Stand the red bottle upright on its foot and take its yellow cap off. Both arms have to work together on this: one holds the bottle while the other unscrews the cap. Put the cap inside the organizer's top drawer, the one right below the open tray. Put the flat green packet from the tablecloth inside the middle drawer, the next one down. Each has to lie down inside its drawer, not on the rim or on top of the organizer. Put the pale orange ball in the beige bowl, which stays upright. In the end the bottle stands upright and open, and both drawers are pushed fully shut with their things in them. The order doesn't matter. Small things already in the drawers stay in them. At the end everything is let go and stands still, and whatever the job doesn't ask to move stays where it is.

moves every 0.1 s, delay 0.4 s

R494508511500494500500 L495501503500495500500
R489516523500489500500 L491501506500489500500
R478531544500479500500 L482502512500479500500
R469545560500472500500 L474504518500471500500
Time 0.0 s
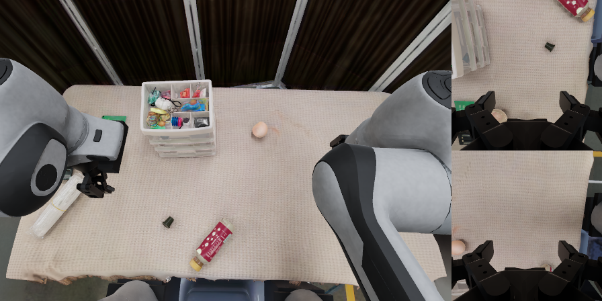C568 R559638286499600498497498400085e554550171 L434636292500600499497499400085e429551175

R463555572498467500500 L465506526500461500500
R461561579497465500500 L458508531500453500500
R461563583497463499500 L453510536500445500500
R461563585498463499500 L450511540499441500500
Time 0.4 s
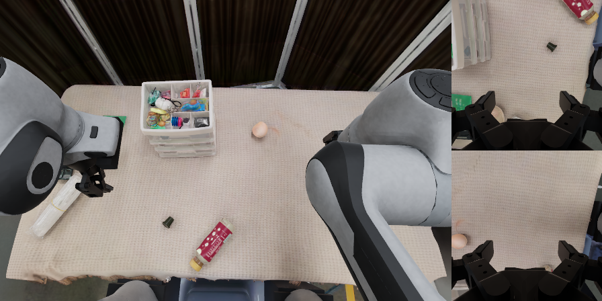C568 R556642294499600501512501401085e555548180 L430636294500600500512499401085e430550177

R461563585498463499500 L452513543498438500500
R461562585498463500500 L455515545497437499500
R462560584499464500500 L461519548495436497500
R462559583499465500500 L466523550494436495500
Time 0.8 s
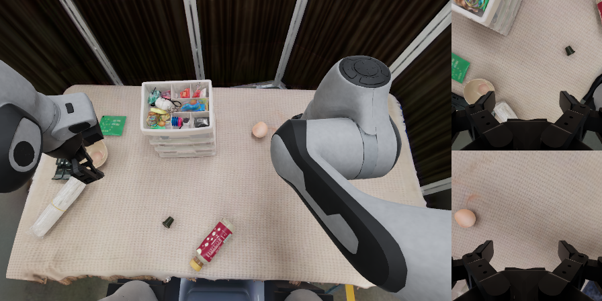C568 R545658314500600501546501411085e555544206 L416638302500600501558501419085e433547186

R467551570500470500500 L473527552492436492500
R473543559500476500500 L477531554491437491500
R483529540500484500500 L481534555489437489500
R491516525500490499500 L483535555488437489500
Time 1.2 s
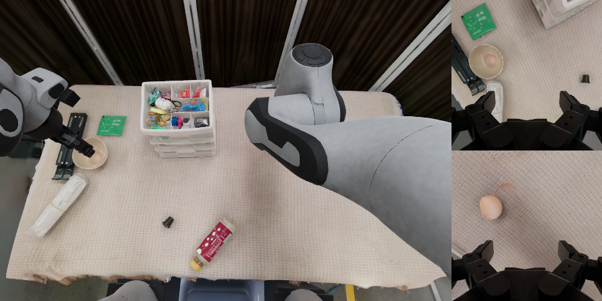C568 R534675338500600500577500436085e550550236 L402642313502600497597497477085e432544205

R496507514501495499500 L484535554488437488500
R498502508501497499500 L484533553488438487500
R498501504 L485531549488441488500
R498502503 L484528546489444488500
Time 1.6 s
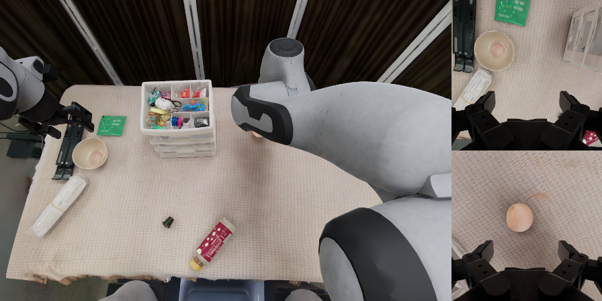C568 R529684349499600499585500448085e548557250 L396651327514599494591489540085e425545224

R498503502 L486524540490452490500
R499503501 L488520535491459491500
R499503501 L491515527493469493500
R500502501 L493511522495476494500
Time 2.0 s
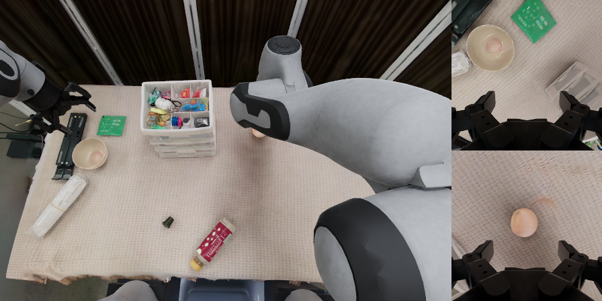C568 R529683351500600500586500450085e548558251 L392659340528596497552488585085e418550240

L496507515497484496500
L498504509498490497500
L499502506499495498500
L499501504500497498500
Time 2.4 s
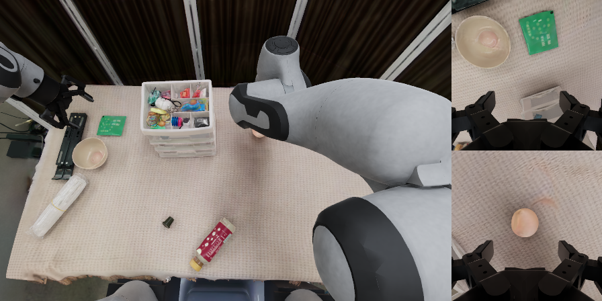C568 R529684351500600500587500450085e547558252 L390664347533594501523491597085e414554247

L500501503
L500502502
L500502502
L500502501
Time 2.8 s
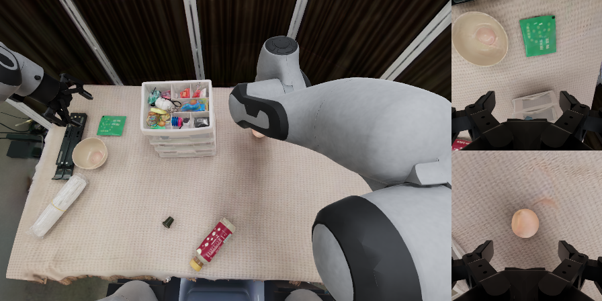C568 R529684351500600500587500450085e547559252 L390664349534594501518492598085e413555249

hold
hold
hold
hold
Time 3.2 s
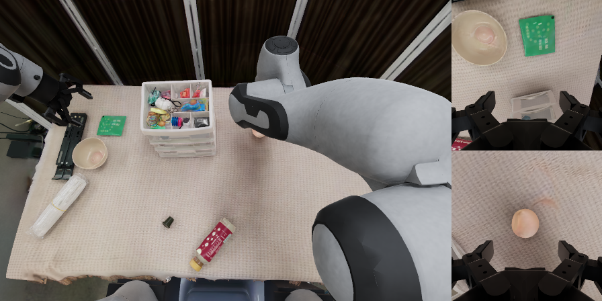C568 R529684351500600500587500450085e547559252 L389665349535593502517491598085e413555249

hold
R501512502 L499511507503504501467
R502523504 L498522515507507501467
R503540507 L495543530513514502470
R505554510 L492561543519518503479
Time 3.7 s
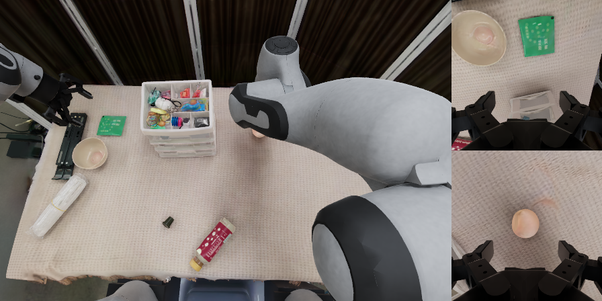C568 R529684351500600500587500450085e547559253 L389665349536593502517491598084e413556250

R506553510 L490574551523522503488
R505548511 L490579555524524503500
R504538510 L489571551522522503500
R503529509 L488560546520519502500
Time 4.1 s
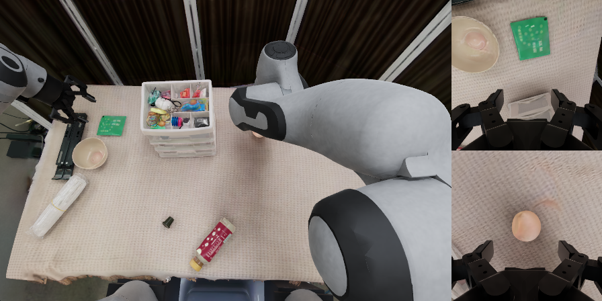C568 R529693352500600500587500450085e547563257 L389675356535593509528481594053e410561256

R502517507 L490546535515513502500
R503509506 L492535526512509501500
R503503505500500499467 L494529518508505501500
R503500505500500499467 L496527513506503501500
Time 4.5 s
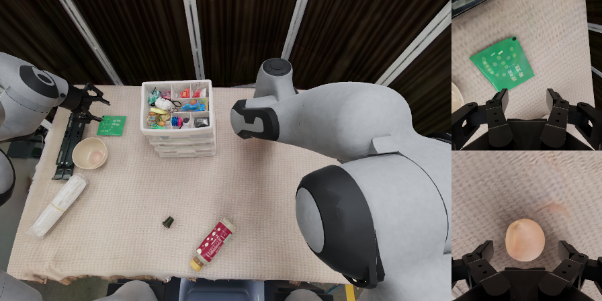C568 R529705353500600500587500450085e546568263 L387696368537591518546465582052e405572266

R503500504500500499470 L497517510505502501500
R503500503500500500480 L498509508505502501500
R503501502499500500490 L498504507504501501500
R503501501 L498505506504501502500
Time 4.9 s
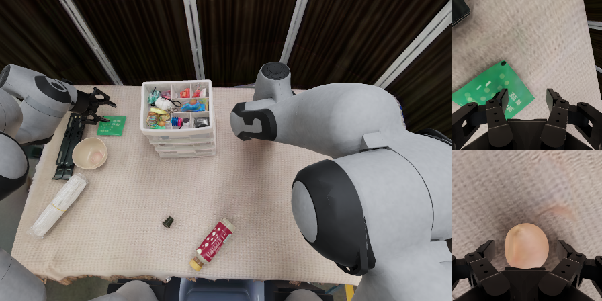C568 R529707353500600500587500450071e546570264 L386705371538590521549461578052e401579271

R502487500 L506502502504496502500
R501471499 L514500498504490502500
R497454492500498500500 L524500491503484502500
R493440483500497499500 L533500483501480502500
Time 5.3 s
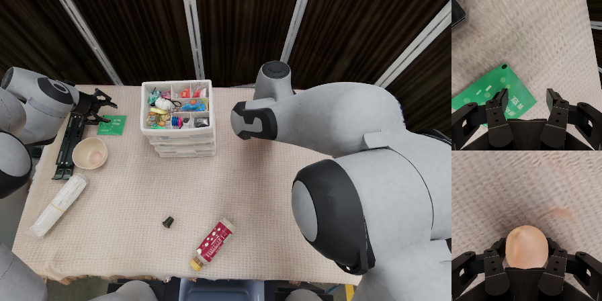C568 R530706354500600500587501450051e546570264 L386706372538590521550460577052e401580272

R482438457501493499500 L539501476500477502500
R471441433502490499500 L541501471499476502500
R463448412503487499500 L537502466499476502500
R461453400503486498500 L532502463498476502500
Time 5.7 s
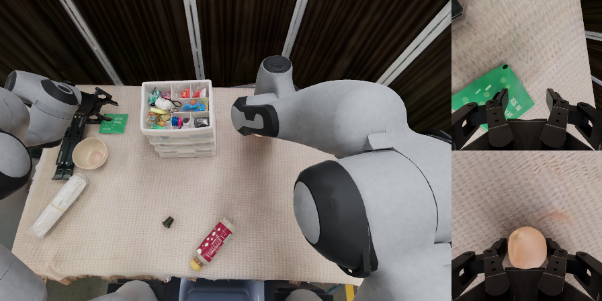C568 R530700356500600501587500450052e547567261 L389706374535589530539457582052e403578271

R464456399504486498500 L526502454498477502500
R467458402505487498500 L521501446498477502500
R476464417506490499500 L519502433498484502500
R483470431506492499500 L517501422498492502500
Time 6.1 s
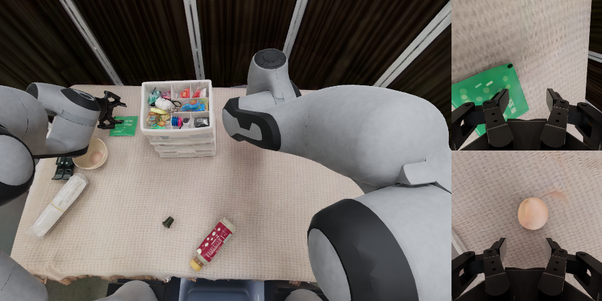C568 R518684338501600502593500463052e546555244 L400707370526588539515457589052e408573269

R493481453505496499500 L513500414498502503500
R500489470503499500500 L508498411498509503500
R504496482 L505495415498516504500
R504499489 L504492421499521504500
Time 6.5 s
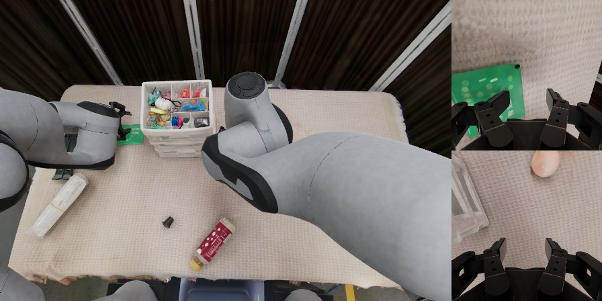C568 R509675319502600505596499474052e546547228 L406708358519588543497457590052e408569265

R502500491 L505491430500525503500
R502500492 L506491436500527502500
R502499492 L503492439500528503500
R501498493 L500493439500529503500
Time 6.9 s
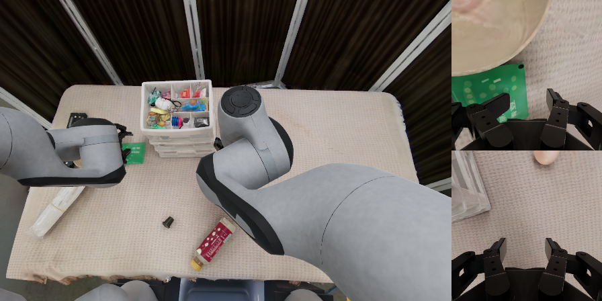C568 R508672314503600507597499476052e547545220 L407709338522589540506458591052e404564257

R500497495 L495495436500529502500
R499498498 L492496433499529502500
R498499499 L490497434499526502500
R497500500 L489498436499524502500
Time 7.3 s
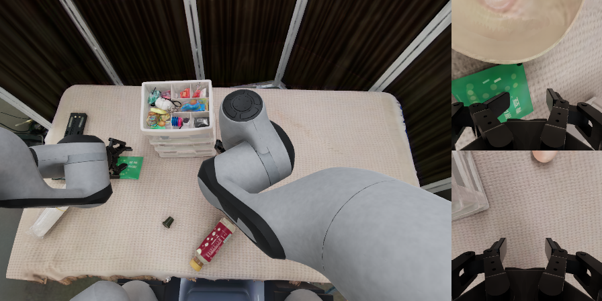C568 R509673313502600507597499475052e548545219 L408708324530589534527457586052e405558250

R497502500 L494498451499517502500
R497502500 L498498466500512502500
R498502501 L501497477500508502500
R498502501 L503497483500506502500
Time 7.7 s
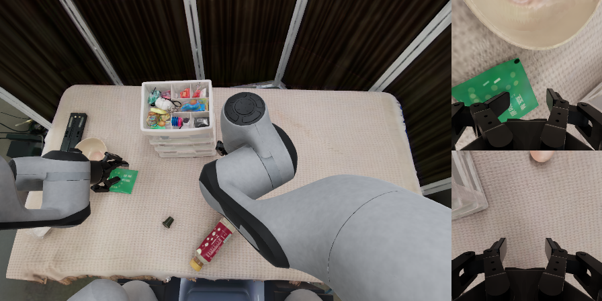C568 R509672312502600508597500474052e548544217 L404708309538589526547457577052e406555244

R499502501 L502498485499505502500
R499502501 L502498486499505501500
R499502501 L502498487499504501500
R499502501 L501498491
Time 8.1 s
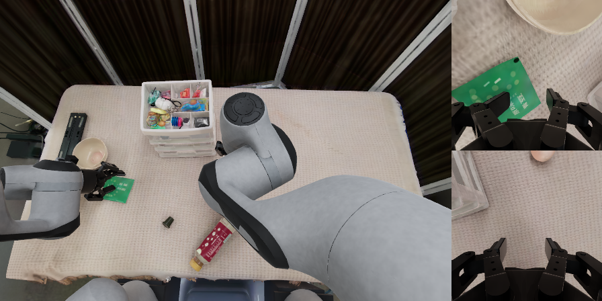C568 R509672312502600508597500474052e548544217 L403708305539589524551457575052e406553242

R499502501 L499498495
R499501502 L499499498
R499500502
R499499502 L500501502
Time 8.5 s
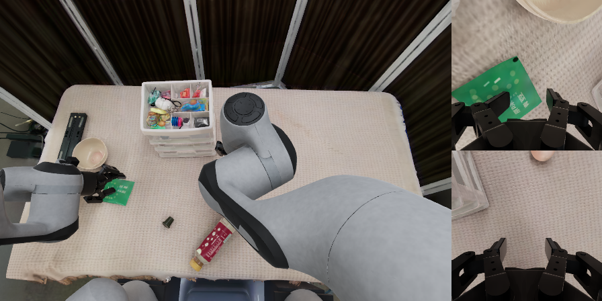C568 R509672312502600508597500474052e548544218 L404708302539590522554459573052e407553241

R499499502 L500501502
R499499502 L500501502
L500501502
L500501502
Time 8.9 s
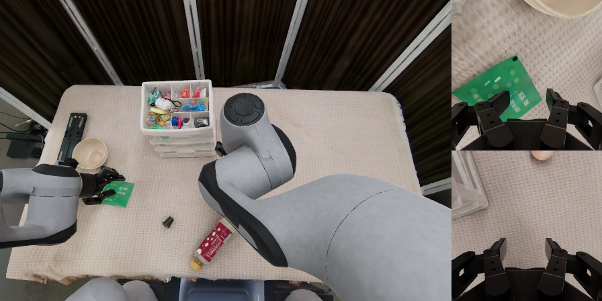C568 R509672312502600508597500474052e548544218 L404707301538590522554459573052e408552240

L500501502
L500501502
L500501502
L500501502
R506503511500502500533 L500489502
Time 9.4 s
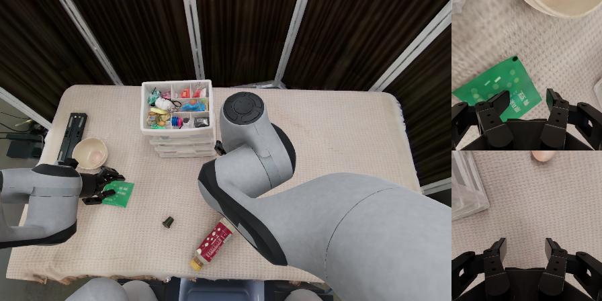C568 R508672312502600508597500474052e548544218 L404707301538590522554459573052e408552240

R512507523499504500533 L500476502
R522514544498507501530 L504474504502506501500
R532520562497511501521 L507474505504511503500
R539525575496513501511 L513481505506520505500
R541529582495513501500 L519488505508528507500
R539530581494512501500 L522493505508530507500
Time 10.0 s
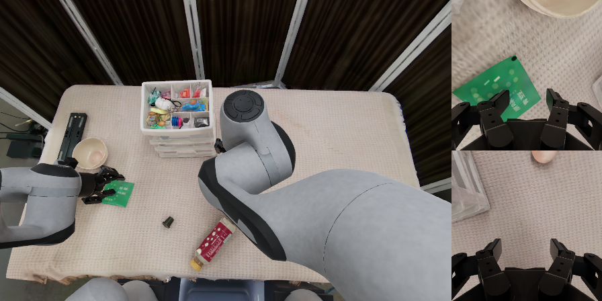C568 R510673317501600507596501471078e547546225 L404704302540589522557458570052e410551238

R536529578494512501500 L521495506508529507500
R529524565494510501500 L515502505506522505500
R523518554495508500500 L510509504505516504500
R514510534496504500500 L504518503503509503500
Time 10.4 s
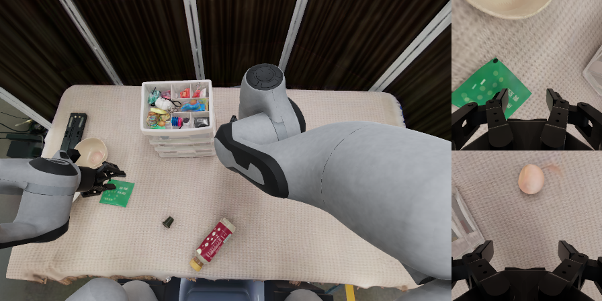C568 R521679336501600505591502459085e547551238 L408701304540590519572457554052e413550237

R507503520498502500500 L501527503502505503500
R504499509 L499523504502502503500
R504496503 L499516506
R505495500 L499508508
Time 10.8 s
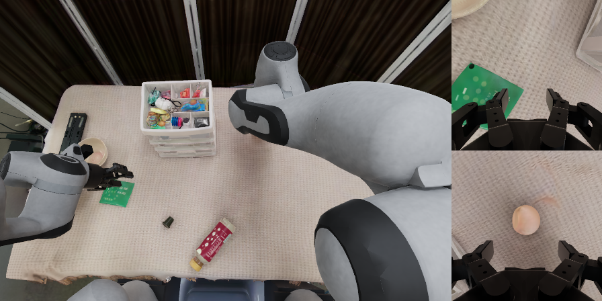C568 R529687353500600501587501451085e548559253 L412703304541590515582457536052e413550239

R505495499 L499505507
R505496499 L492504495
R505497499 L486504482501497502500
R504498499 L476504465501496502500
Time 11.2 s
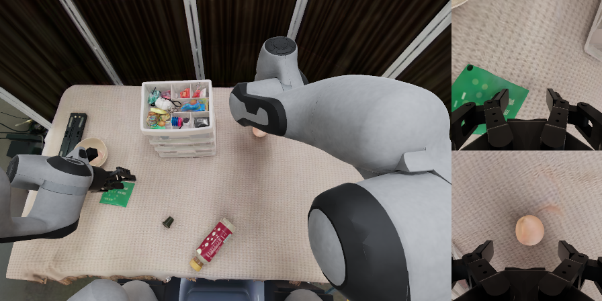C568 R529687355500600501587501450085e548561255 L412707304541590514583457534052e410552241

R503498499 L469503449500495502500
R502498499 L464503438500494502500
R500498499 L465500434500494502500
R500498499 L468498436501495501500
